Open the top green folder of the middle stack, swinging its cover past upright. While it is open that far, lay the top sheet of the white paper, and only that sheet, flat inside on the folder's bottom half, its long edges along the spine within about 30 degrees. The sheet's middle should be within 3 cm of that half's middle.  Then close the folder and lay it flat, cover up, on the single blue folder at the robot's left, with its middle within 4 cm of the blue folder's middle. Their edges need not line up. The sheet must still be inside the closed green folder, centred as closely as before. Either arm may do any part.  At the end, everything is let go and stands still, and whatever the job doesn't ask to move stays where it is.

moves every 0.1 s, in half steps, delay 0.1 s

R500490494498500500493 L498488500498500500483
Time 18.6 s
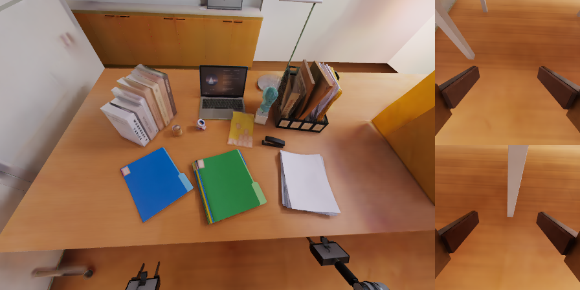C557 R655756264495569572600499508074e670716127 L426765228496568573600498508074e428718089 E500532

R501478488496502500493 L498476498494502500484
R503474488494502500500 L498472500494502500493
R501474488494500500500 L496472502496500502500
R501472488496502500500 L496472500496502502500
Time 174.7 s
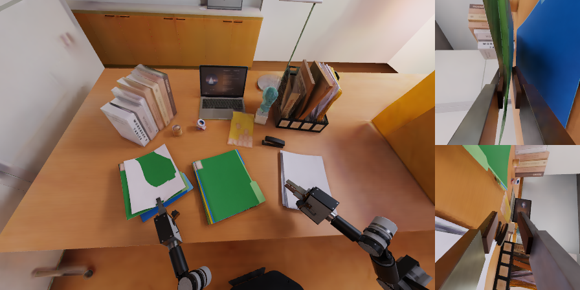C557 R586657305440524577486403519025e687694215 L451662287451512587506599490008e459693154 E500532

L495504503
L498502501
L498506501498500499492
L498508501497500497492
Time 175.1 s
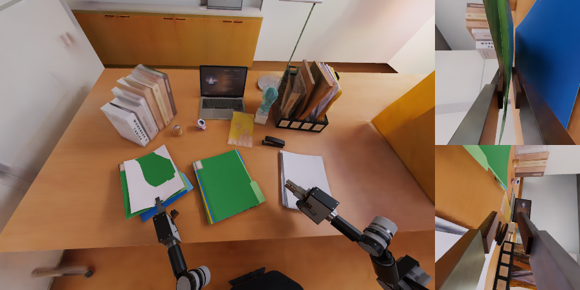C557 R586657305440524577486403519025e687694215 L450663288452514586507599488008e459692154 E500532

L499506502e489496507
L499504504498500499492e489496509
L499504504
L498504501498500499492
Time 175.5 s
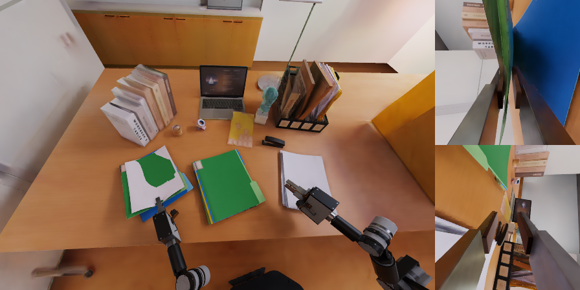C557 R586657305440524577486403519025e687694215 L450664288452516586508599486008e457692155 E500532

L498504501
L499502502498500499492
L499504502496500499492
hold
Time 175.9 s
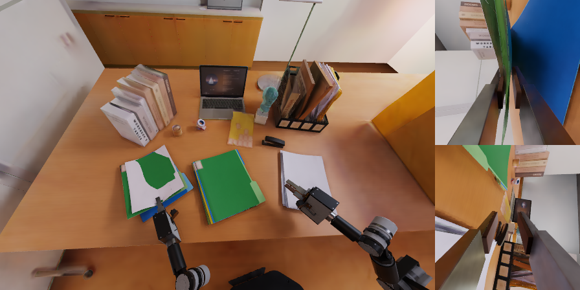C557 R586657305440524577486403519025e687694215 L450665289452519586509598484008e457692156 E500532

L498502501
L498504501499500498492
L499504502
L499504502498500499492
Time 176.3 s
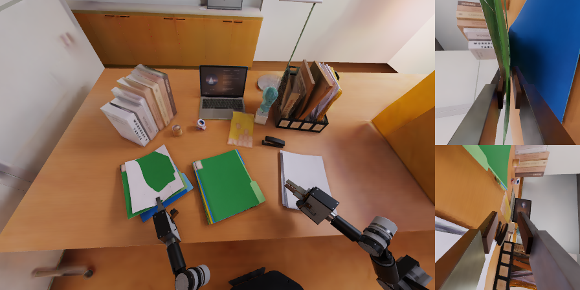C557 R586657305440524577486403519025e687694215 L450666289452520586510598483008e457692156 E500532

L499504502
hold
Le490496505
Le490496505
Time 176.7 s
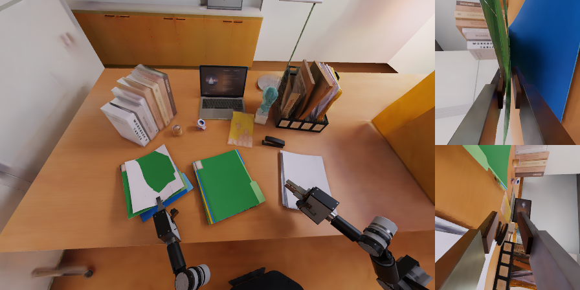C557 R586657305440524577486403519025e687694215 L450667289452520585510598482008e457691156 E500532

hold
hold
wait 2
L500500500500500500540
L500500500500500500540
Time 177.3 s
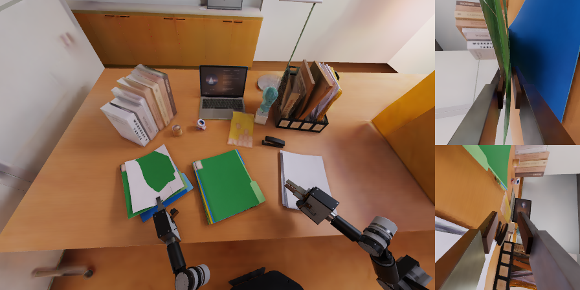C557 R586657305440524577486403519025e687694215 L450667289452520585510598482024e456691157 E500532

L500500500500500500540
L500500500500500500526
L500498500500500500514
L500498500
